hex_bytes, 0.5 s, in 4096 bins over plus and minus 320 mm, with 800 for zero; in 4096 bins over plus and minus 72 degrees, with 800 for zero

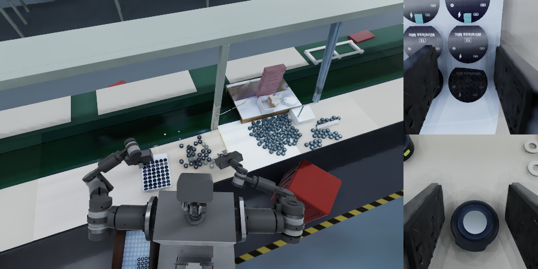R 153 1258 603, -28 71 65, 92 -1 40, 37. L -362 1253 520, 2 100 -1, -98 1 -22, 33. Camera 1278, 1 86 52, 100 -1 0

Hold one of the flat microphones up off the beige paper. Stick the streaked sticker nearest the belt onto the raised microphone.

802804802800800800BE97FD8038028057FD7FFC9E
